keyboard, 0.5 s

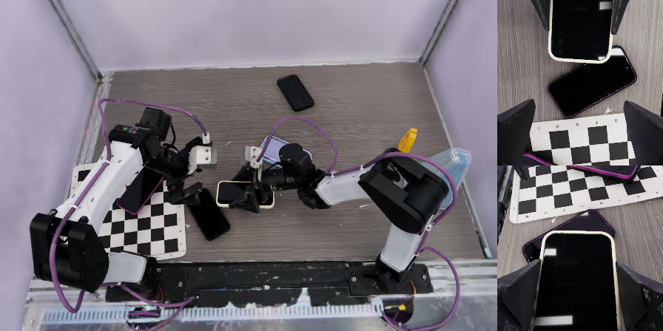R -72 853 415, -98 21 1, 3 9 100, 75. L -159 804 415, 66 75 1, 3 -1 -100, 89. Camera 948, -3 86 50, 100 4 0

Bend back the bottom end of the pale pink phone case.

R> f1 x15
